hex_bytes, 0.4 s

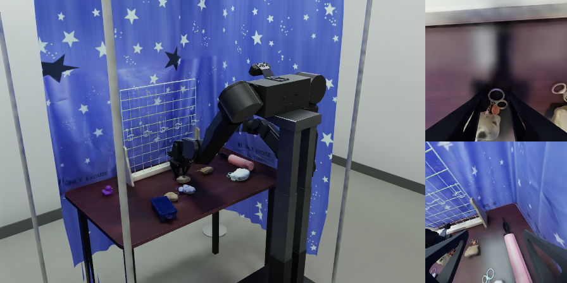R 143 653 1994, -60 35 72, 80 30 52, 99. L -168 868 1867, -5 100 6, 79 0 62, 45. Camera 881, 0 34 94, 100 0 0

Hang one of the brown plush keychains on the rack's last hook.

8008008008008008000267D08218227F38028089C7
